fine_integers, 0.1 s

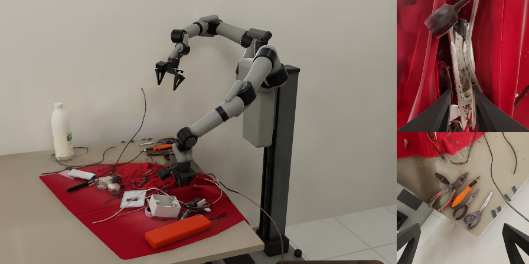R 401 -151 360, 31 3 -95, 60 -78 17, 89. L 467 271 35, 3 -19 -98, 16 -97 19, 25. Camera 919 1698 820, -32 -88 -34, -94 34 0
40117,-15066,35980,28559,10112,4607,8918,46748,27129,3517,29375,2478,222,2520

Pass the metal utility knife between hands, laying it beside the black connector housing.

40117,-15066,35980,28559,10112,4607,8918,46794,26657,3436,29362,2395,173,2760
